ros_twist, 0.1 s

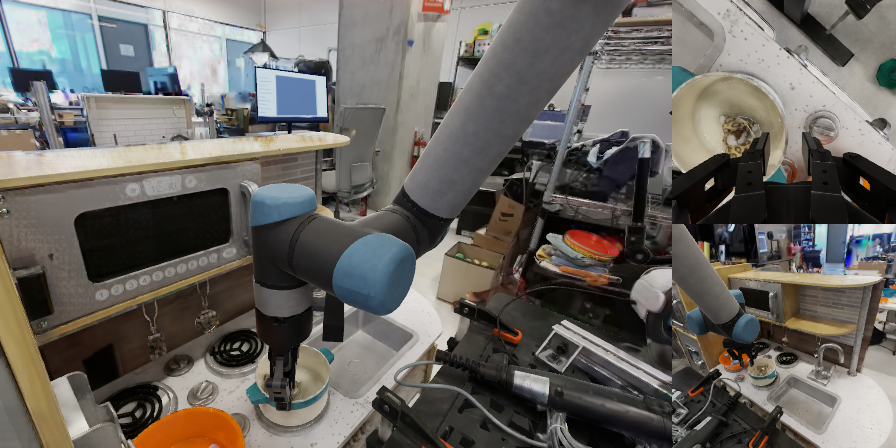R 517 165 168, 0 0 -100, -66 75 0, 30. Camera 234 393 572, 61 -70 -37, -74 -67 5

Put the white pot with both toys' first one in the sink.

twist: {linear: {x: 0.001, y: -0.001, z: -0.022}, angular: {x: 0.00, y: 0.00, z: 0.00}}
gripper: {position: 0.030}
